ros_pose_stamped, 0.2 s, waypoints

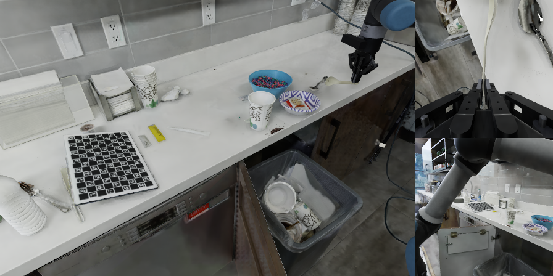R 620 -405 82, -1 1 -100, 94 -33 -1, 5. Camera 179 514 524, 67 -38 -64, -52 -85 -5
pose: {position: {x: 0.6200, y: -0.4045, z: 0.0824}, orientation: {x: -0.815, y: -0.579, z: 0.001, w: 0.006}}
gripper: {position: 0.0048}

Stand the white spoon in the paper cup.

pose: {position: {x: 0.6207, y: -0.4049, z: 0.0904}, orientation: {x: -0.815, y: -0.579, z: 0.000, w: 0.001}}
gripper: {position: 0.0047}
